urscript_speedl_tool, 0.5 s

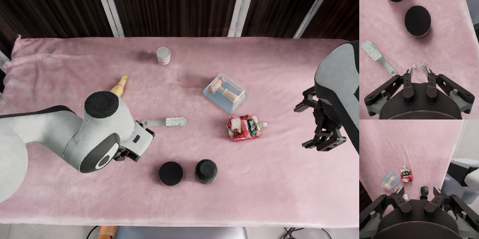R 288 592 227, -26 97 -1, 4 0 -100, 85. L -172 798 239, 0 100 1, -53 1 -85, 40. Camera 862, -2 92 39, 100 2 0

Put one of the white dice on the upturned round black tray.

speedl(in_tool([0.000, 0.000, 0.000, 0.00, 0.00, 0.00]), a=5) # right
rq_move(0) # right
speedl(in_tool([0.002, -0.012, 0.009, 0.00, -0.01, 0.71]), a=5) # left
rq_move(135) # left
